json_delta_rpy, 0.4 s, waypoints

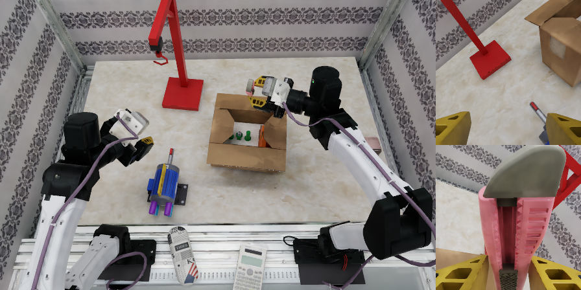R 346 -81 325, 43 89 -15, 79 -29 55, 29. L 247 217 290, 74 -41 -53, -62 -73 -30, 56. Camera -169 3 956, 49 2 -87, 0 -100 -2

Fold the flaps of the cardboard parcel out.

{"right": {"position": {"x": -21.6, "y": 27.9, "z": -8.3}, "rotation": {"roll": -15.5, "pitch": 17.9, "yaw": -13.7}, "grip": 0.00}, "left": {"position": {"x": -0.6, "y": -2.3, "z": 0.4}, "rotation": {"roll": -0.2, "pitch": -0.3, "yaw": -0.6}, "grip": 0.61}}
